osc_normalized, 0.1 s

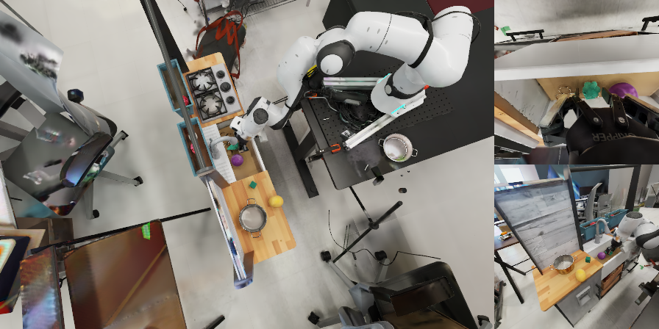R 673 -68 -64, 34 -1 -94, 0 100 -1, 58. Camera 733 306 1244, -6 -19 -98, -96 29 0

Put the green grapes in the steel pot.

[0.001, 0.002, -0.002, 0.006, -0.002, 0.005, 0.63]
